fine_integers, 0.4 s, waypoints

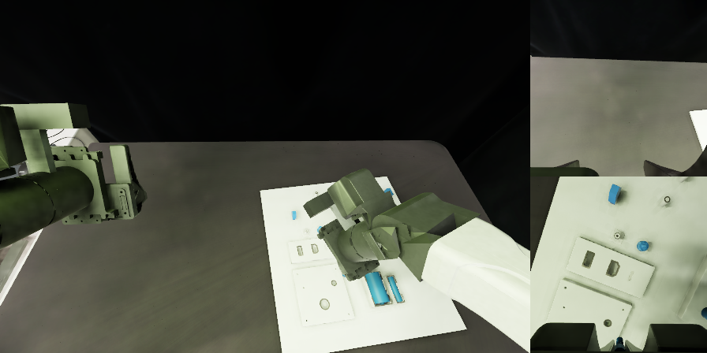R 232 -158 80, 18 8 -98, 44 -90 1, 10. L 333 245 234, 74 -1 -67, -1 -100 0, 72. Camera 142 13 564, 56 -3 -83, -5 -100 0
23154,-15764,8045,-30096,-6946,-3078,983,33335,24541,23414,28667,-202,12751,7221

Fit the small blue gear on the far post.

22621,-14711,6327,-30003,-6796,-3227,0,33318,24544,23360,28678,-190,12723,7221
